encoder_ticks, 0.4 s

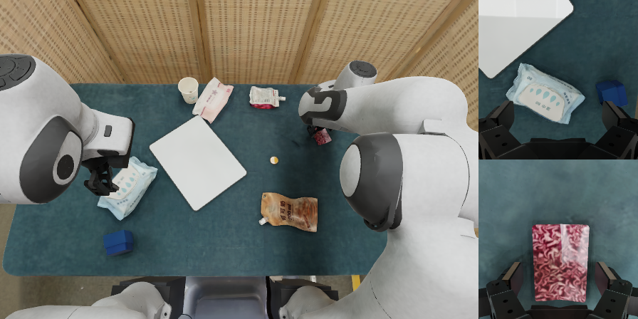R joints -1 31 -7 -117 6 147 -79, 587 -329 26, -1 0 -100, 38 -92 -1, 69. L joints 0 -40 1 -154 1 113 44, 328 255 296, -1 1 -100, -100 -2 1, 85. Camera 137 -18 867, 36 -1 -93, 2 -100 2
2037,2406,1973,720,2118,3724,1147,69,2046,1593,2056,294,2060,3337,2547,85

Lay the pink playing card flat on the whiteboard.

2034,2418,1975,723,2119,3737,1147,69,2046,1593,2056,294,2060,3337,2547,85
